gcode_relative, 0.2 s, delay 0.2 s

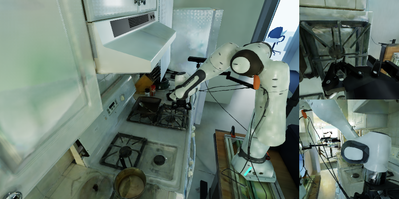R 408 -300 59, -12 -1 -99, -99 -2 12, 89. Camera 392 683 803, 23 -81 -54, -96 -27 0

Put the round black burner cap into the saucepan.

G91 G1 X7.7 Y24.7 Z0.8 A-0.6 B-0.7 C-5.1 S88.6
